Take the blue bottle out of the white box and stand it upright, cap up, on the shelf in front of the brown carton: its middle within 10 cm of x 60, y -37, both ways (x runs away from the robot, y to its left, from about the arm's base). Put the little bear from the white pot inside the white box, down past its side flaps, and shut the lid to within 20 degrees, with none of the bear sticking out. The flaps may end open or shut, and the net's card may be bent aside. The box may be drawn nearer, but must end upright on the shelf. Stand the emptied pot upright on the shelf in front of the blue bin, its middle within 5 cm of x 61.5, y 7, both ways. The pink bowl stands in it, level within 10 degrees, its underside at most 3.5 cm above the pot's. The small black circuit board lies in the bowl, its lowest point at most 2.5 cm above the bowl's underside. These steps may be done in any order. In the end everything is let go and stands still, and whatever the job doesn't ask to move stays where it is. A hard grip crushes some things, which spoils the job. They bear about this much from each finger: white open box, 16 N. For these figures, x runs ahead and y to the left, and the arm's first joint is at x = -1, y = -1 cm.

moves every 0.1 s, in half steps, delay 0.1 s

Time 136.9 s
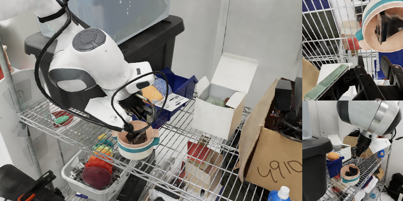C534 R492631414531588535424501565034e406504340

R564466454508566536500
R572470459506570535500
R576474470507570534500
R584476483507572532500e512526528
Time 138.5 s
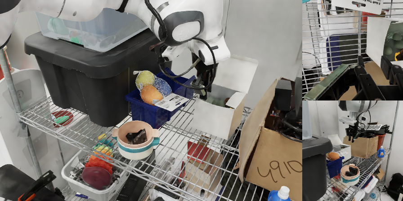C534 R537619430513597520551476583034e428531355

R552556569499512508500
R531540546499506506500
R512520526499504506500
R502502514499504506500
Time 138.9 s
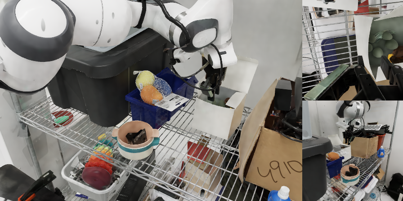C534 R546628440512598518558478578034e444550354

R497492506501504506500
R498492498501504506500
R499494494499504508500
R501498492499504506500
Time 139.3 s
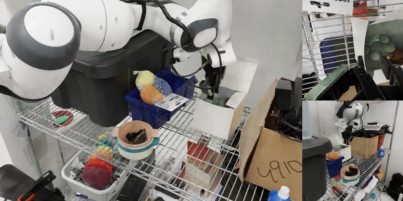C534 R546628443512598518558478579034e446553353

R501500496
R500504498
R496506501
R495504503
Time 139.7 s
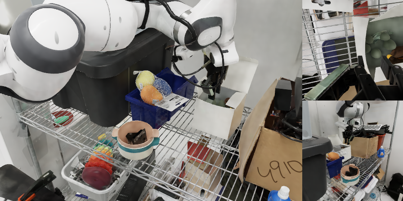C534 R546627441510598518560480577034e448553351

hold
hold
hold
hold
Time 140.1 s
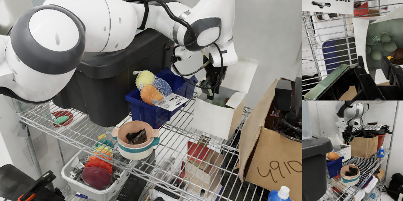C534 R546628442510598518560480578034e448554352

hold
R508518499505500497500
R516538501511500494500
R516558503511498494500
R512572504509498495500
R505576507507496497500
R506572511506496499500
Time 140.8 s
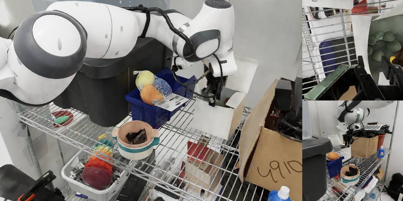C534 R548635441512597520561477576034e448556352

R506548511506496499500
R510524514506496499500
R510504514508496499500
R510496516508498499500
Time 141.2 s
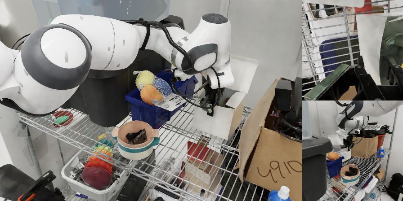C534 R548643441512598518560478577034e449561352

R506494513508498499483
R504498513508498499483
R505500509506498499486
R503502505
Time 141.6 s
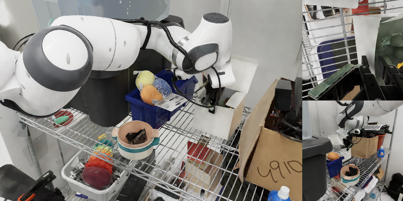C534 R548642443512597521560476576019e450561352

hold
hold
hold
hold
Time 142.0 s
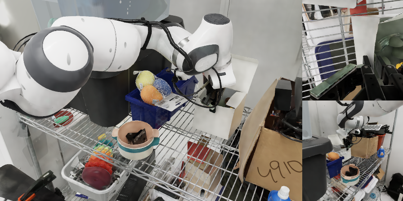C534 R549643443512597522559475577017e450562351

hold
hold
hold
R496498489
R493498483
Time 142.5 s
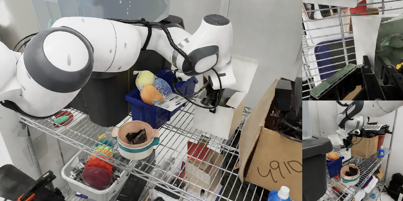C534 R549643443513597522559475577017e450562351

R484498459495496503500
R471494439493494505500
R462488425491492507500
R455486414490490509500
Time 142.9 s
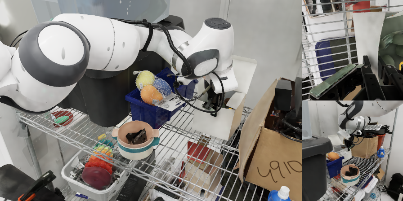C534 R549644439512597522556475579017e447559353

R448486406490490509500
R447486404490490509500
R441486401490494509500
R437484401490496509500e443398499
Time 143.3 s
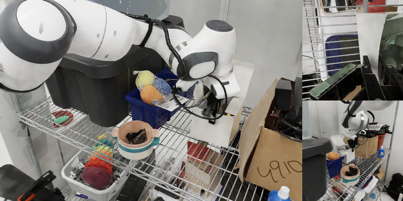C534 R545645428509598518552480583017e441549355

R432484398490498509500e440396494
R426484395489498506500
R436484419491498507500
R434484418491498507500
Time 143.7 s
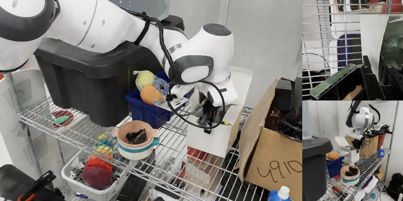C534 R539645416506599514551485585017e435540355

R435482414491498505500
R449482427491500503500
R446480418491500505500
R443480412489500504500
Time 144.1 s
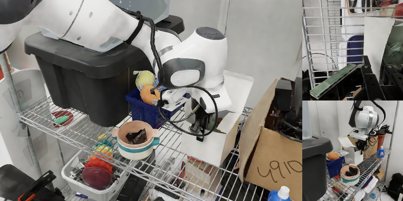C534 R532645408504599512551488585017e429533355

R455480428491500503500
R455480428491500503500e472436473
R456478432493500503500e474438471
R456478432493498503500
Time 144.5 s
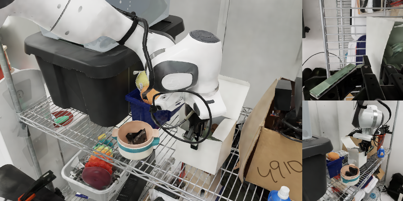C534 R527645399503600508551492586017e426527354

R464478450
R467478454
R471478457496500501500
R475478457
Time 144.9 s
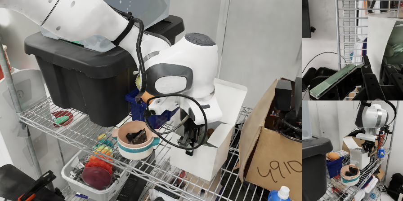C534 R523645393501600506550494586017e424523352

R478480462
R479480464496500501500
R481480467
R483480467
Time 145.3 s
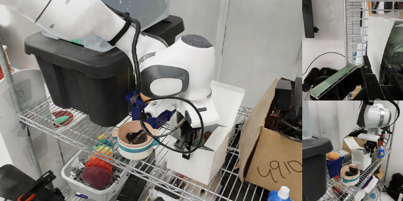C534 R520645389501600506551495586017e422521351

R483480467494500501500
R486480471
R490480476
R493480483
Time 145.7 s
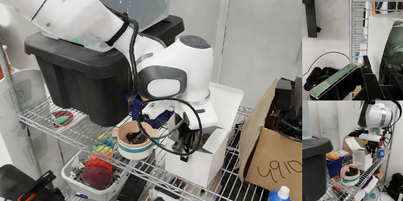C534 R519645387500600504550496586017e421520350

R495480483
R494480485
R494480485
R494482489
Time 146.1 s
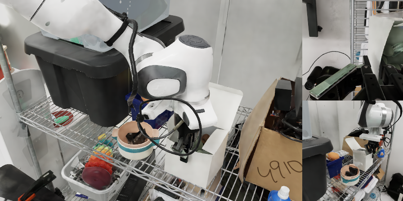C534 R519645386500600503550497587017e421519350

R495486493
R496492497
hold
hold
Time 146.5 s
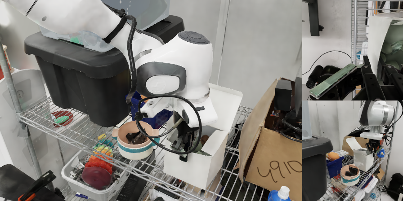C534 R518642385500600503550497587017e420517349

hold
R502504502
R502504502
R502504500
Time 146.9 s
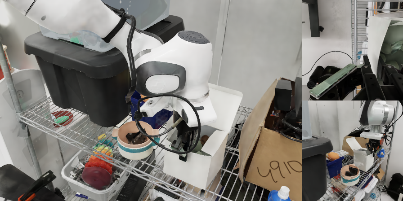C534 R518642385500600503551497586017e420517349

R502504500
R502504500
R502504500
R502504500
R502504500
R502504500
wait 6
R501498504
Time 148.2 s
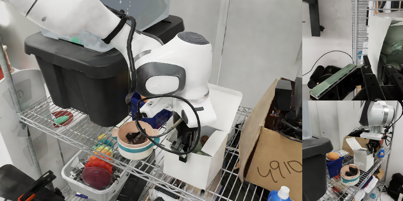C534 R518643384500600502551498586017e420517349

R501498504
R501496504
R502496502
hold
hold
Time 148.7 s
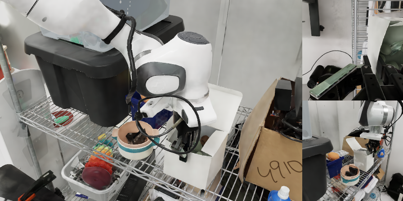C534 R518643385500600502550498586017e420518349

hold
R500468500502500500513
R500436500502500500513
R498408500502500500510
R491390503
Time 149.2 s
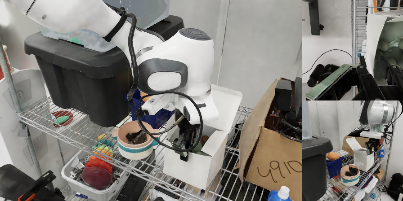C534 R519639385501600502550498586029e420517349

R500394536504498501540
R513406571506496499540
R527418596504496499540
R538426605503496496540
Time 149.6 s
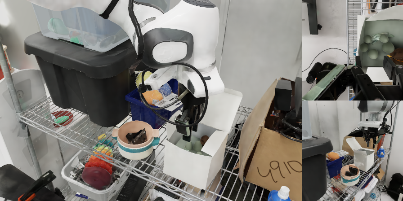C534 R521624391501600504550495587046e418512345

R547436607501496496537e542530513
R557446609501496494529e554544519
R562464607499496496520
R566476606499496496511
